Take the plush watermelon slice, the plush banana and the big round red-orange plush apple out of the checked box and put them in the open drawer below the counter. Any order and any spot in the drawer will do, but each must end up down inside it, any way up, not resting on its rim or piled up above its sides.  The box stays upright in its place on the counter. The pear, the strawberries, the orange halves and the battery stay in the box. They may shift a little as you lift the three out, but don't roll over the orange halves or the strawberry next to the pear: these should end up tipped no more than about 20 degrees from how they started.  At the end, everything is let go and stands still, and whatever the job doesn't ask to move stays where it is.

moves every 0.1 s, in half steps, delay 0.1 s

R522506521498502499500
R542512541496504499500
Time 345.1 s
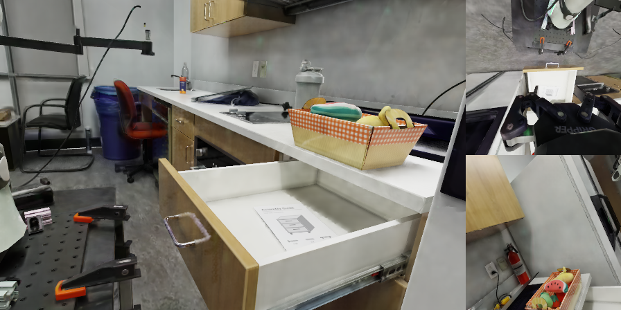C516 R491483341494599516456483588088e377409323

R562516561496506499500
R572520574496508499500
R580520577496510499500
R581520575494510501500
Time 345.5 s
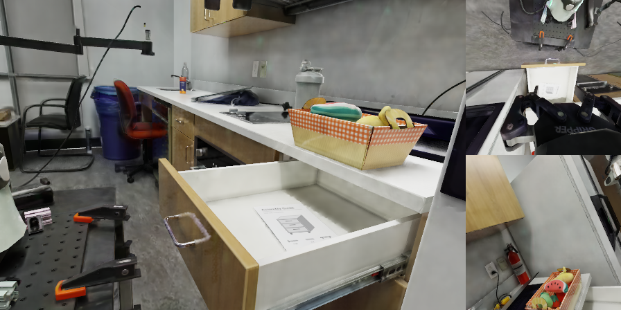C516 R497485349495599514456486589088e382407325

R581518572496510502485
R582518573497510500485
R582518573497512500487
R582518573496512499500
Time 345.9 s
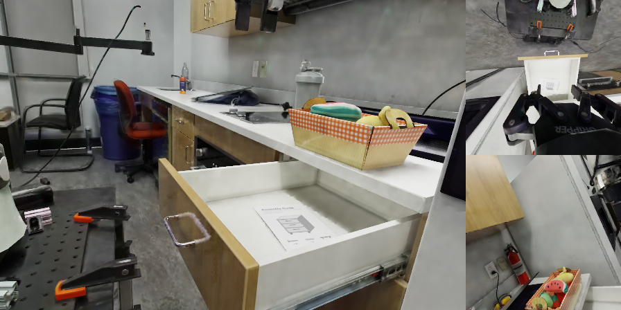C516 R509489360496599511460489591073e395403330

R581518575496512499500
R581516575496510499500
R581518575497510500500
R581518575497510500500
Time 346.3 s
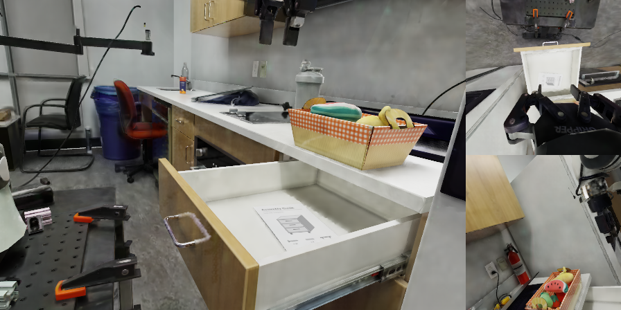C516 R519492371497600507463492592073e407402336

R583518576497512500500
R583520576497512500500
R585520577497512500500
R583520576497510498500
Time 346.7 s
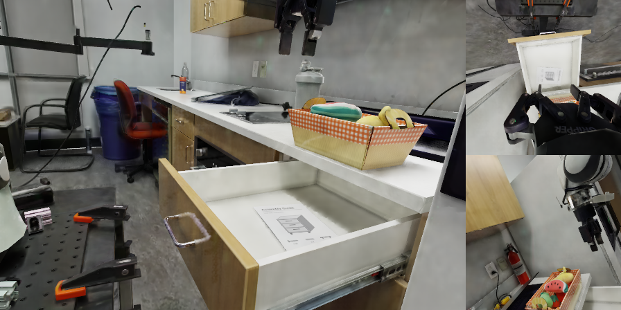C516 R529494381498600505466495594073e419403342

R585520577497510498500
R583522576496510499500
R583522576496510499500
R582524573496510499500
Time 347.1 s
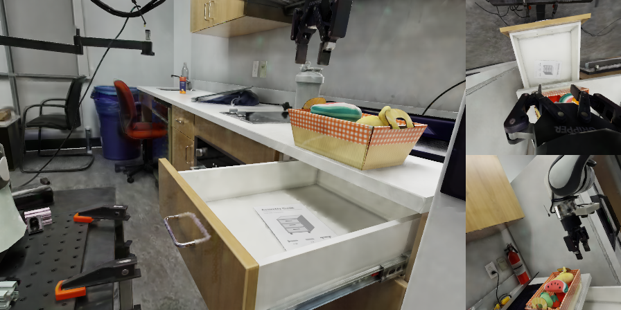C516 R540497391499600503469497595073e430406348

R582526571496510499500
R582526571493510500500
R580528569494510501500
R577528567494508501500
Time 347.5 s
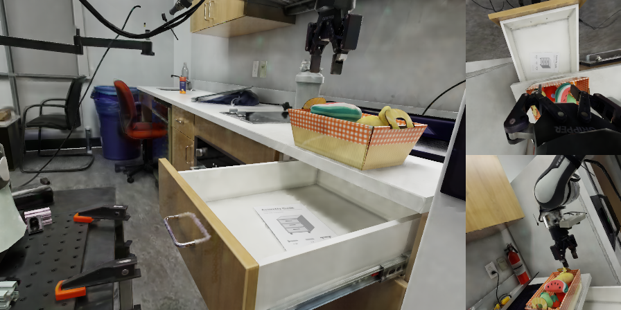C516 R551501402501600502473498596073e441412355

R570528560493506502500
R558522546493506502500
R550520537494504501500
R540516530
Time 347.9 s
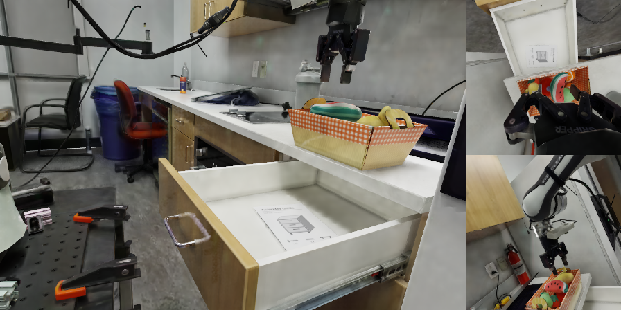C516 R559505411501600501475499597073e450418361

R534514525
R526510519
R521508515
R518508513
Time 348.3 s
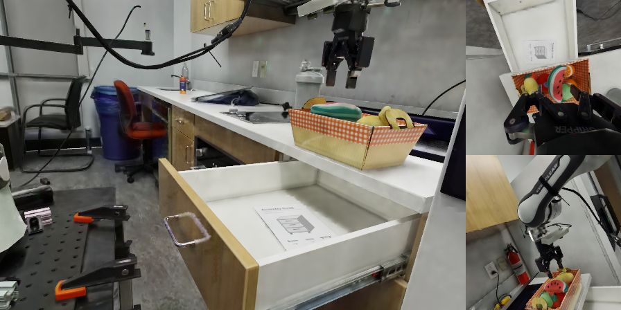C516 R563507414501600501474499597073e454422364

R516508512
R514508511
R514508511
R511506508
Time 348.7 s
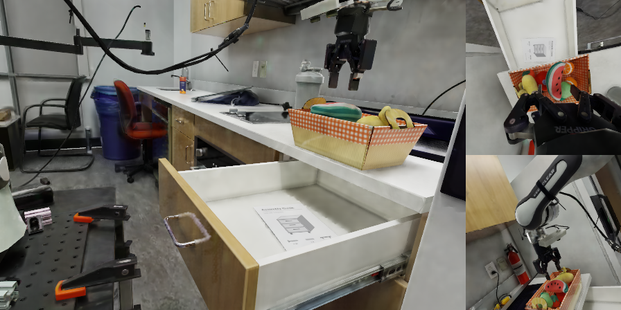C516 R566508416501600501474500597073e457425365

R506504505
hold
hold
hold
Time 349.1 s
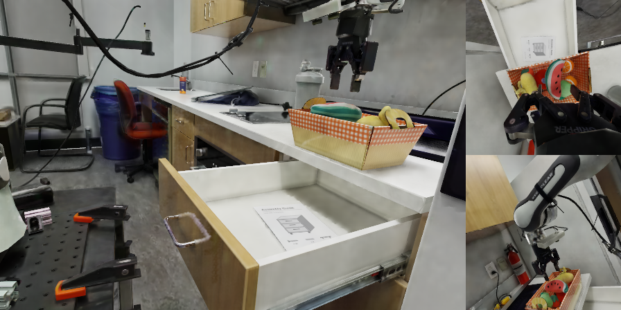C516 R567509417501600501474500597073e458426366

R497500498
hold
hold
hold
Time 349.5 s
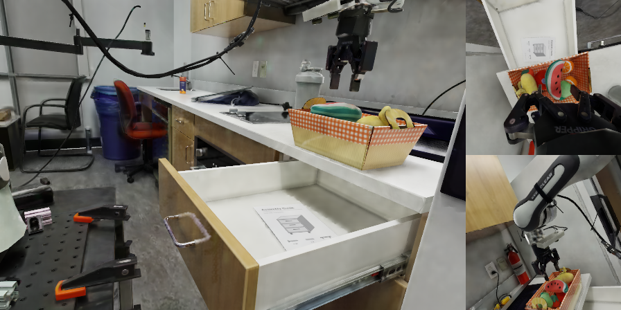C516 R566508417500600500476500597073e458427366

hold
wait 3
R503526502
R508546503
R509556504
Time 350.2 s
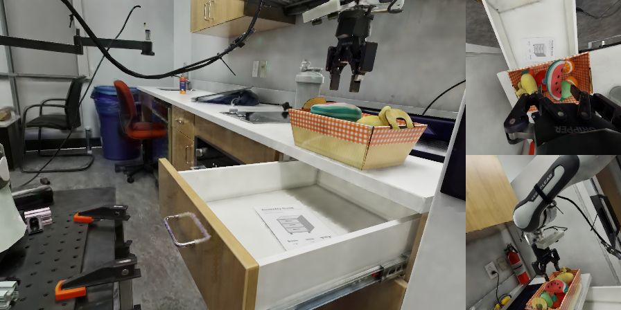C516 R566510417500600499476501597073e459428367

R511560506
R509554504
R505544504
R503536502
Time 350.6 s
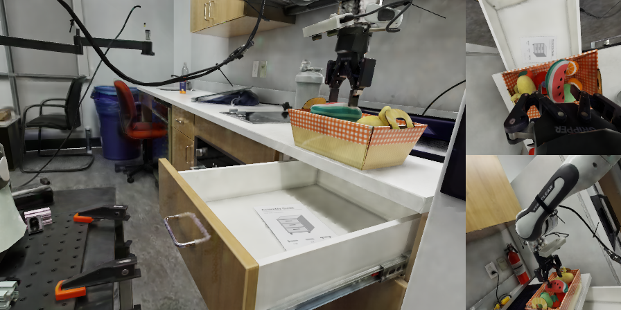C516 R567518417499600498476502597073e461430368

R500528500
R498526499
R497524500
R496524499
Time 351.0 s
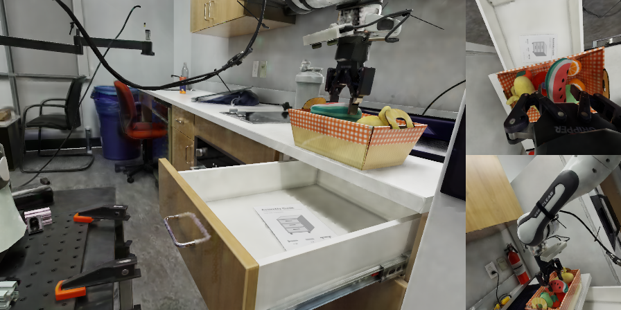C516 R568522417499600498476502597073e462432368

R496524499
R496520499
R496514499
R496508499
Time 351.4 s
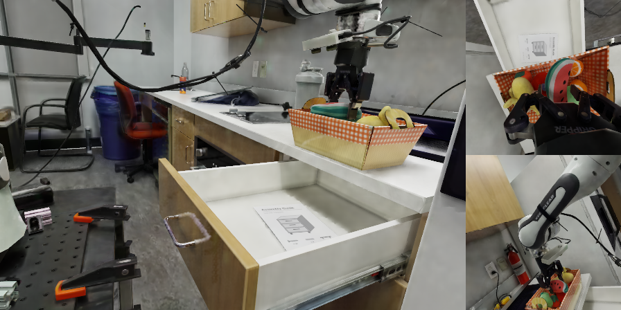C516 R568524417499600498476502597073e462432368

R496506499
R496504499
R494504498
R492500497
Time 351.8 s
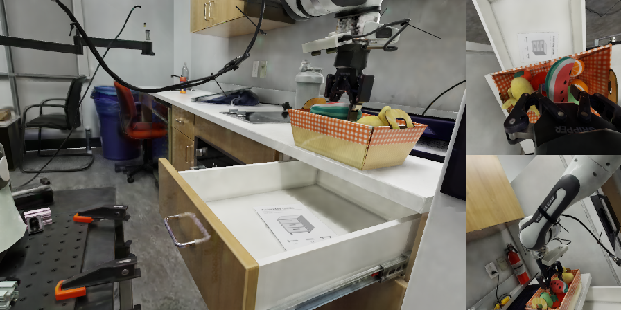C516 R569526418500600498476502597073e462432368

R492494497
R491490498
R493490500
R496494499
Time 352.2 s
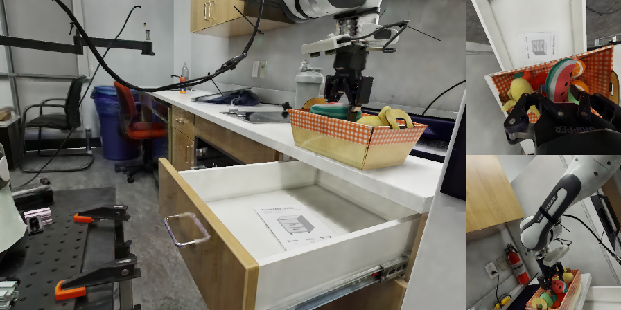C516 R568525417501600499476501597073e462431368

hold
hold
R502504501
R503504502
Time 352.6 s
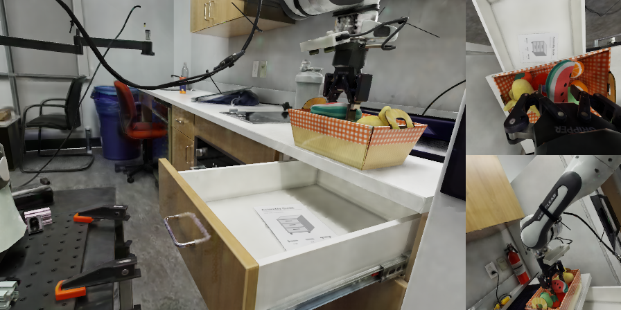C516 R567525417501600499476501597073e461430368

R503502502
R503502502
R503502502
R503502502
R503502502
R503502502
R503502502
R503502502
R504502501
R504502501
R504502501500500500460
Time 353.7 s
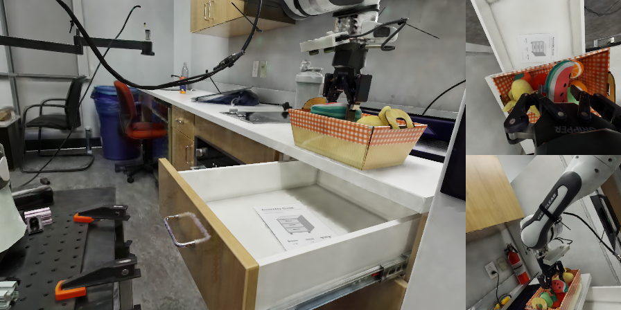C516 R567525417500600499476501597073e461430368

R504502501500500500460
R504500501500500500460
R504500501500500500460
R504500501500500500460
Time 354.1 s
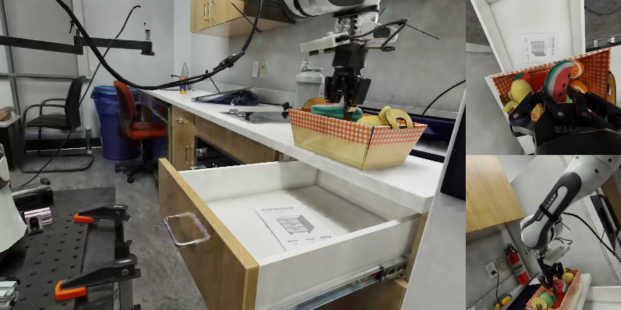C516 R567525417500600499476501597050e461430368

R503500500500500500460
R502500501500500500460
R502500501499500502460
hold
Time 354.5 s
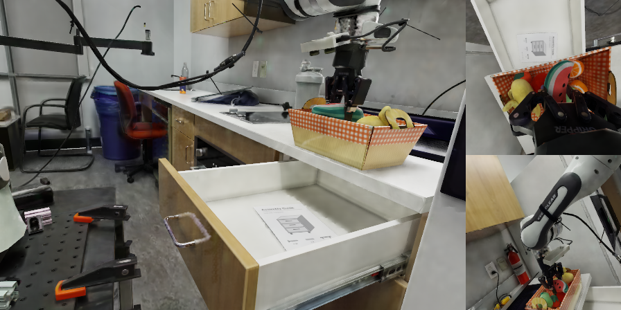C516 R568525417500600500476501597050e461431368

hold
R497500498
R494498498
R494480498
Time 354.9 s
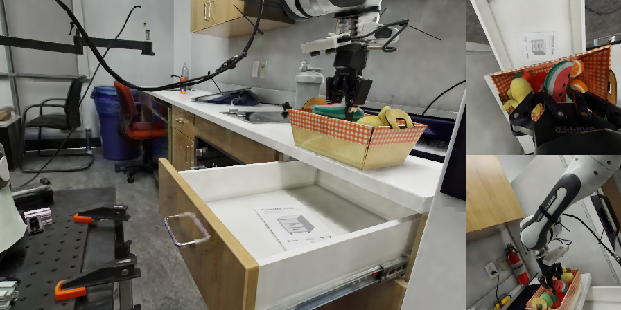C516 R568525418500600499476501597050e462431368

R495462496
R484434498
R472410497
R450406493
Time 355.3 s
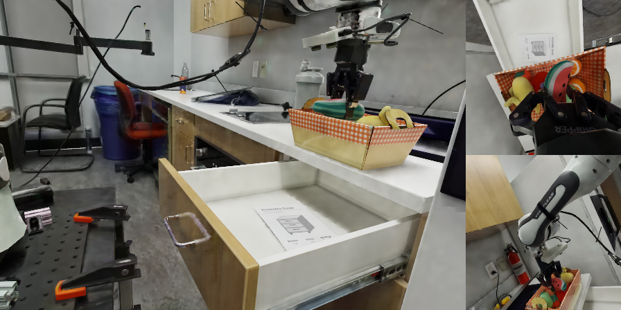C516 R568520418499600499476501597050e461430368

R433408493
R438436494
R447464491
R460488487
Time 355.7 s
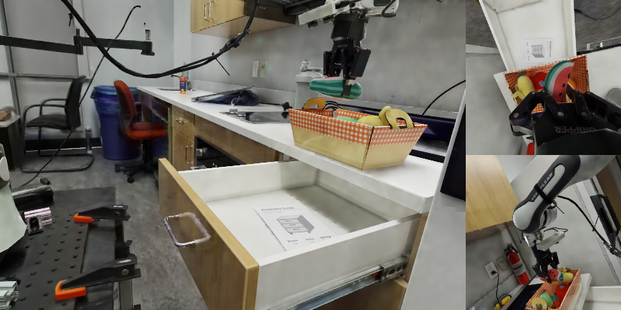C516 R564509419500600500474500597050e457426366

R469500485
R475502487
R477498488
R480496490
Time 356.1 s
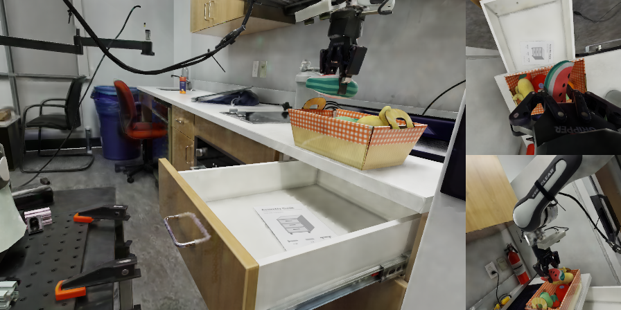C516 R561509418499600500475500597050e455424366

R484498491
R489506492
R495510494
R502512494
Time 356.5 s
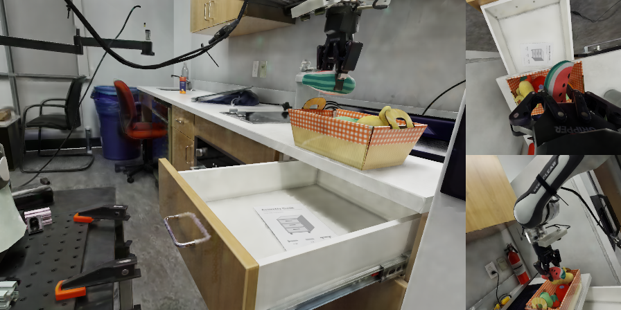C516 R559508417499600500476500597050e453422365

R505508496
R506504499
R507500500
R506500502
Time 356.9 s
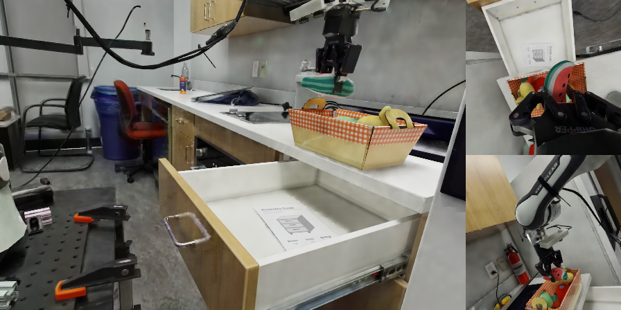C516 R559509417500600499476501597050e453421365

R506500502
R505500504
R505500504
R505500504
R505500504
R506500502
R506500502
R506500502
R503502502
hold
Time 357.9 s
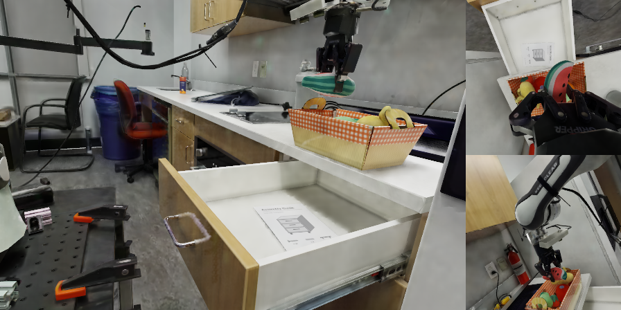C516 R559508417500600499476501597050e453422365

hold
hold
hold
hold
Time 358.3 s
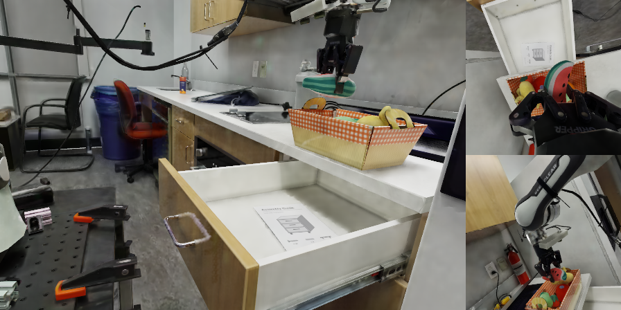C516 R560509417500600499476501597050e453422365

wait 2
R468498493
R438498489502498501490
R410498483
R387496478502496501490
R375492474500494500490
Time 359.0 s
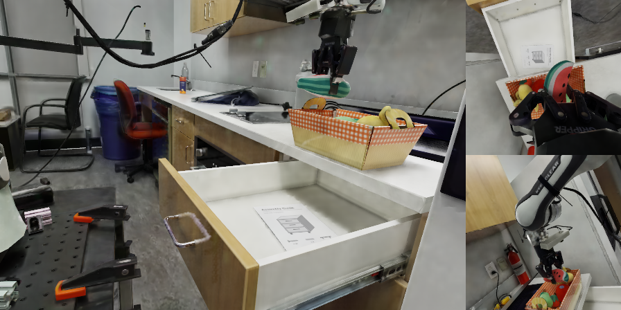C516 R553510417498600499475501597050e449419364

R370492471501494498490
R368500470501494498490
R369506468502494497490
R372512468502494497490
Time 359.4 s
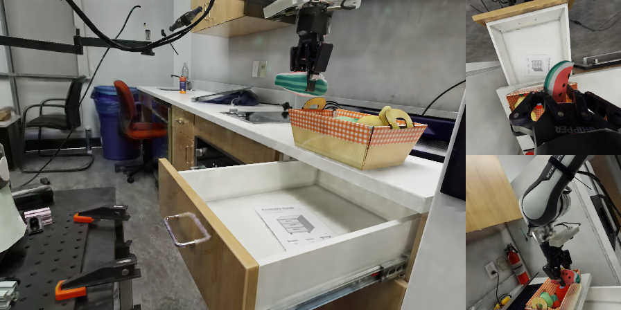C516 R539509415497600498471501596050e440412359

R377526468502494497490
R381536469502494497490
R387544468502494497490
R400558471502494497490
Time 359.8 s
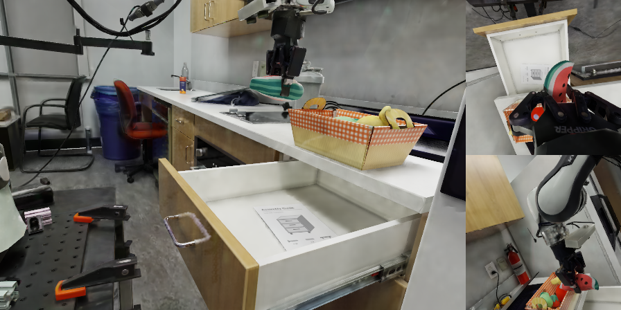C516 R524514413496600497468501595050e431407355

R411568472502494497490
R422576475502494497490
R435582477502494497490
R448586479502492497490
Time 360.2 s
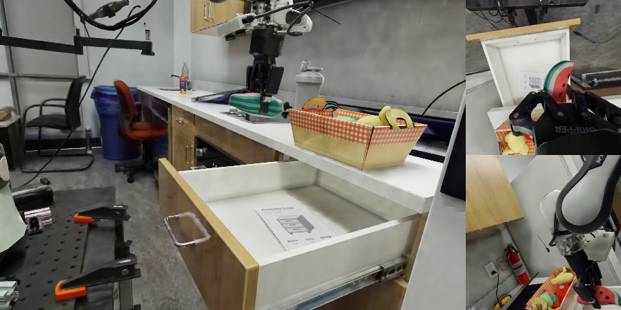C516 R514525410495600497466501594050e428406353

R459588482502492497490
R468594486501492498490
R476600489501490498490
R482602491501490498490
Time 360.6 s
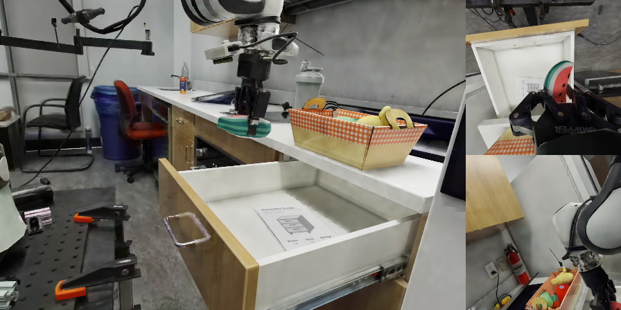C516 R509538408495600497464501593050e430407355

R484604491503490500490
R484604491503490500490
R486602492503490500490
R485602494503492500490
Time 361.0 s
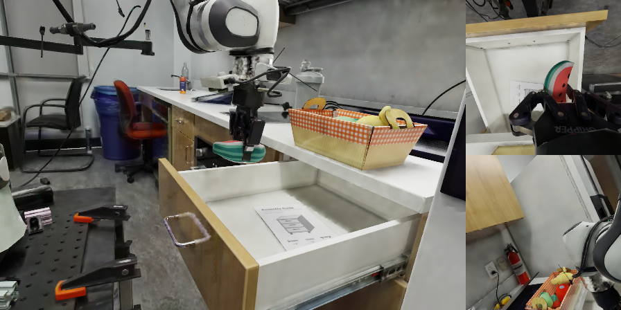C516 R508552407495600496462502592050e436410359

R485600494504494498490
R485598494
R486570495
R488562496
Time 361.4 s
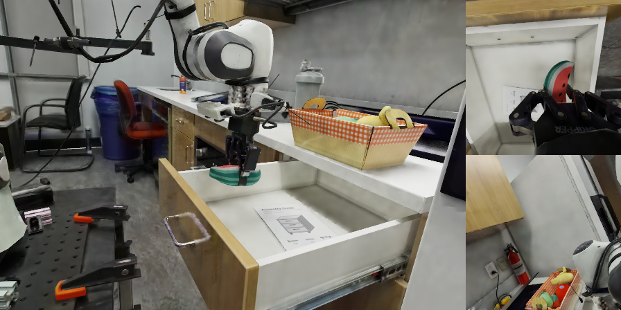C516 R506566406495600495460502592050e443415365

R490552497
R490548497
R490544497
R491538498
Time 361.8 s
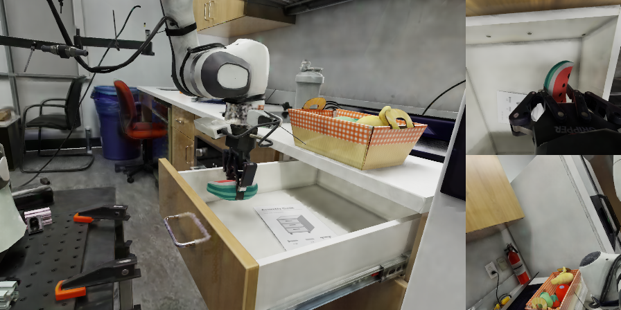C516 R505576406495600495460502591050e448420368

R493530500
R494524501
R497516500
R497514500
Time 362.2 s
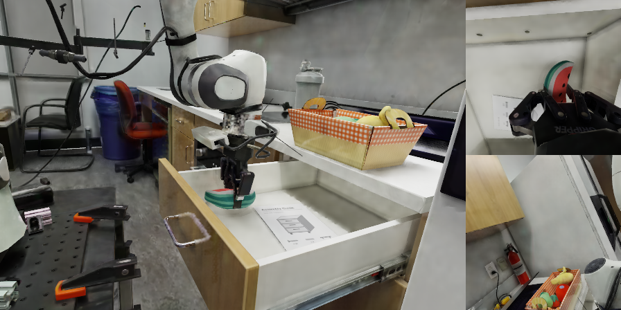C516 R504580405495600495459502591050e450422370

R499514502
R499516502
R499514502
R500510503504498501520
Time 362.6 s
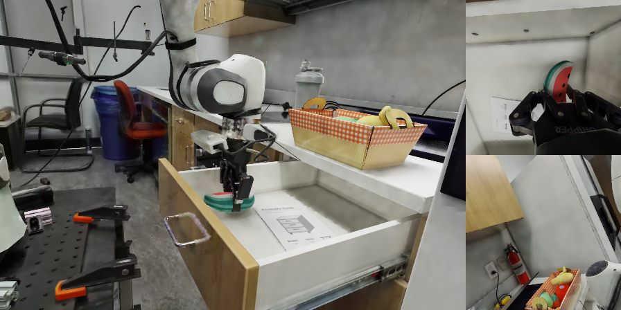C516 R504582405495600495459502591050e451423371

R499506504504498501520
R499502504504500501520
R500500503504500501514
R499500502504500501505
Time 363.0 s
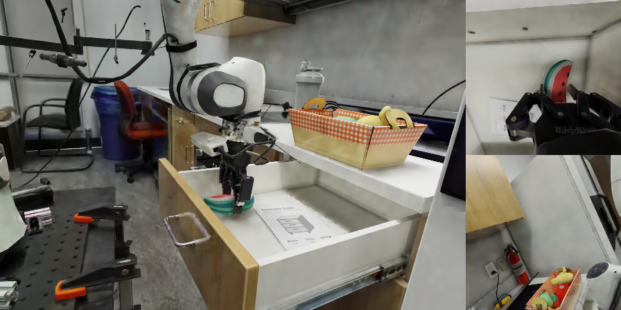C516 R504583405495600495459502591070e452424371

hold
hold
hold
hold
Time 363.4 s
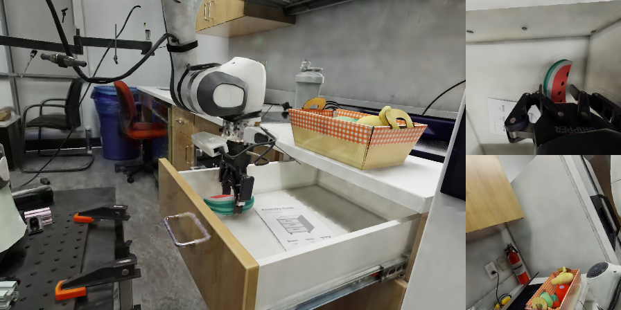C516 R504583405495600497459501591070e452424371

hold
hold
R496500499
R496500499
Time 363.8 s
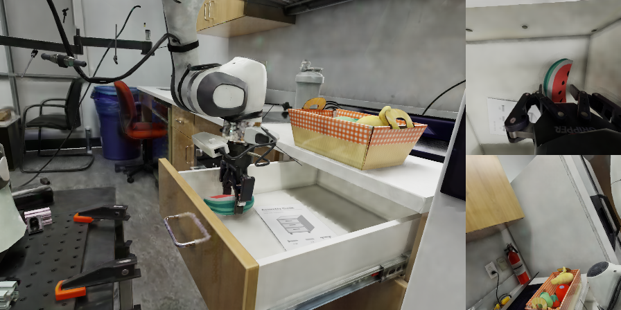C516 R504583405495600497459500591070e452424370

R497498498
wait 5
R503468500
R504438501
R509388502
R508348499
R506320495498500496500
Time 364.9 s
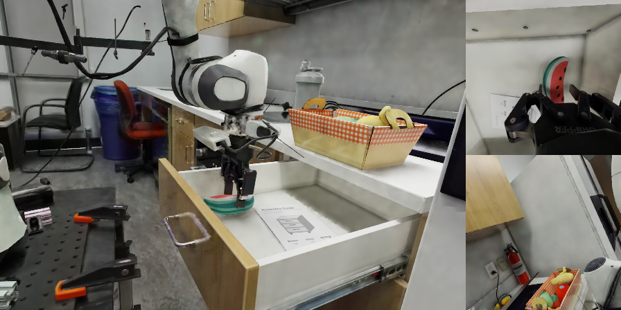C516 R506577407496600498459500591070e449421368

R500358490
R495358486495500494500
R495360484493500492492
R501346486492500491492
